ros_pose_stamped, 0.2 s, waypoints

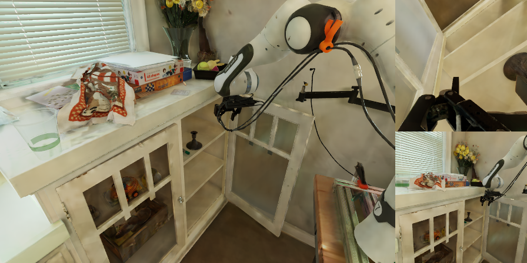R 560 -501 201, 15 -15 -98, 77 64 2, 72. Camera 305 474 720, 34 -79 -51, -92 -39 0
pose: {position: {x: 0.5604, y: -0.5007, z: 0.2008}, orientation: {x: 0.424, y: 0.899, z: -0.034, w: 0.102}}
gripper: {position: 0.0720}

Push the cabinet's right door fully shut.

pose: {position: {x: 0.5156, y: -0.5228, z: 0.2524}, orientation: {x: 0.565, y: 0.823, z: -0.029, w: 0.036}}
gripper: {position: 0.0724}
